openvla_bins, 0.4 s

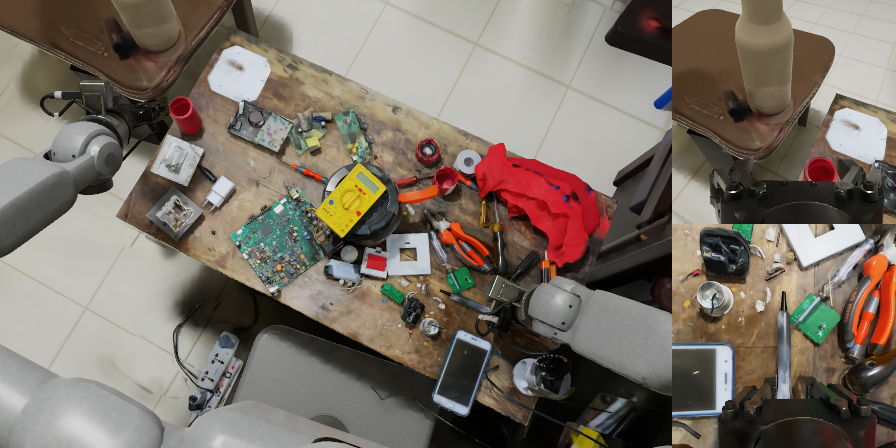R 310 171 1240, -14 13 98, 39 -90 18, 25. L -374 -245 1176, 1 -48 88, 100 1 -1, 87. Camera 1260, 0 -24 -97

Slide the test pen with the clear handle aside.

128 125 111 128 128 128 76 128 128 128 128 128 128 255
